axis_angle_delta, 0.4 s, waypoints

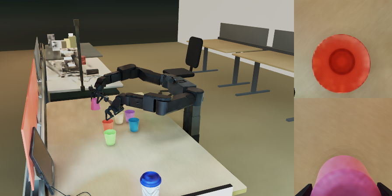R 727 -293 115, 42 27 -87, 53 -85 0, 63. L 682 71 128, 34 -37 -86, -73 -68 0, 98. Base. Camera 1054 1737 878, -34 -88 -34, -93 36 0

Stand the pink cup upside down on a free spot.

right position: 0.1 0.1 0.0; rotation: -0.33 -0.91 0.24 0.5; gripper: 5.8
left position: 0.6 -0.4 0.0; rotation: -0.13 -0.99 -0.04 0.9; gripper: 10.0
base: 0.0 0.0 0.0
